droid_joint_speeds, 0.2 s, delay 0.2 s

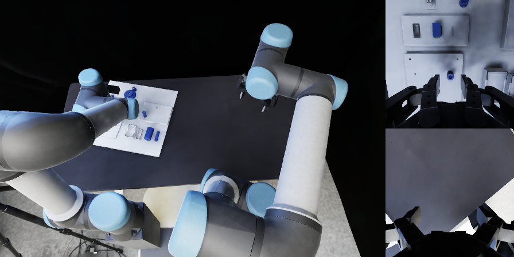R joints -205 -118 116 -88 -90 19, 323 -254 313, 0 0 -100, -69 -73 0, 85. L joints -187 -83 128 -136 -90 8, 444 329 65, 1 0 -100, -26 -97 0, 33. Camera -166 -8 1007, 49 -3 -87, -6 -100 0

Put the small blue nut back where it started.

[0.00, 0.00, 0.00, 0.00, 0.00, 0.00, 0.00, 0.00, 0.09, 0.01, -0.08, -0.01, 0.00, 0.69]
